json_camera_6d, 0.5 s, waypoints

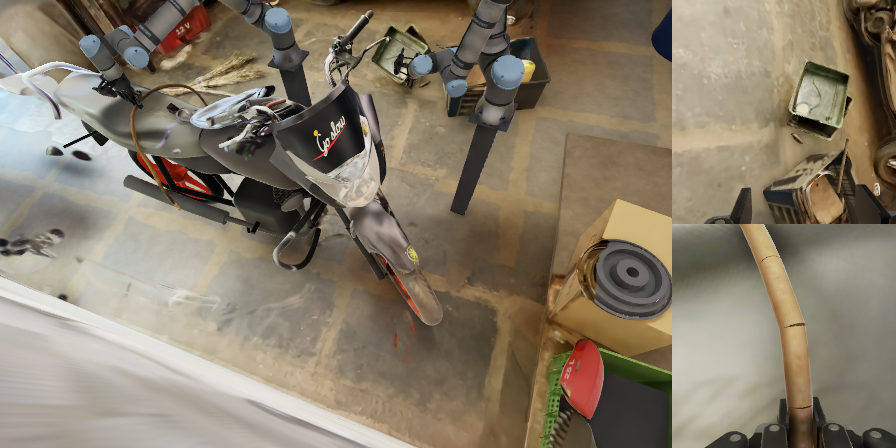R -899 -539 1627, 12 47 88, -94 -24 25, 17. L 357 -721 1695, 6 -32 95, 25 -91 -33, 71. Camera 2006, -12 -47 -88
{"right": {"position": [-0.899, -0.539, 1.627], "rotation": [-0.326, 0.851, -0.412, -0.938, -0.236, 0.254], "gripper": 0.017}, "left": {"position": [0.357, -0.721, 1.695], "rotation": [-0.965, -0.261, -0.024, 0.255, -0.911, -0.326], "gripper": 0.071}}

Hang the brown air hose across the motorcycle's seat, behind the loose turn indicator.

{"right": {"position": [-0.898, -0.534, 1.634], "rotation": [-0.325, 0.853, -0.408, -0.938, -0.236, 0.253], "gripper": 0.000}, "left": {"position": [0.357, -0.721, 1.695], "rotation": [-0.965, -0.260, -0.023, 0.253, -0.911, -0.326], "gripper": 0.070}}
